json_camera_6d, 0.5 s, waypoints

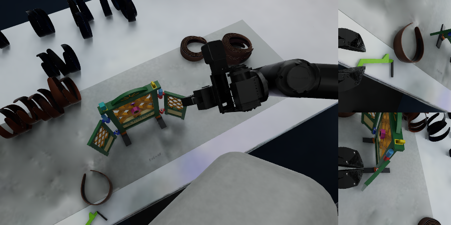R 52 -38 671, -44 4 90, 85 -30 43, 0. L -341 445 712, 41 -27 87, 82 53 -21, 29. Camera 872, 0 -38 -93
{"right": {"position": [0.052, -0.038, 0.671], "rotation": [-0.291, -0.952, -0.098, 0.849, -0.304, 0.431], "gripper": 0.000}, "left": {"position": [-0.341, 0.445, 0.712], "rotation": [0.403, -0.802, -0.440, 0.820, 0.530, -0.215], "gripper": 0.029}}

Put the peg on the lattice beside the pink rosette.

{"right": {"position": [0.051, -0.038, 0.671], "rotation": [-0.292, -0.952, -0.097, 0.849, -0.304, 0.432], "gripper": 0.000}, "left": {"position": [-0.340, 0.450, 0.714], "rotation": [0.405, -0.803, -0.437, 0.818, 0.532, -0.219], "gripper": 0.029}}
